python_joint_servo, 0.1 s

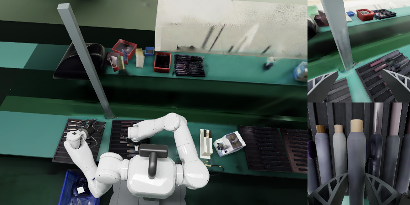R joints 1 -105 -42 -81 96 49 3, 274 121 74, 0 0 -100, 100 8 0, 26. L joints 103 -74 -140 -112 15 37 -82, 363 412 235, 76 -31 -57, -37 -93 1, 90. Camera -154 2 1423, 52 2 -85, 7 -100 2
right.servo_j([0.013, -1.831, -0.727, -1.421, 1.679, 0.862, 0.048])
right.gripper.move(0.026)
left.servo_j([1.795, -1.288, -2.452, -1.959, 0.260, 0.639, -1.427])
left.gripper.move(0.090)

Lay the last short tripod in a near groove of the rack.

right.servo_j([0.000, -1.836, -0.736, -1.410, 1.671, 0.858, 0.049])
right.gripper.move(0.001)
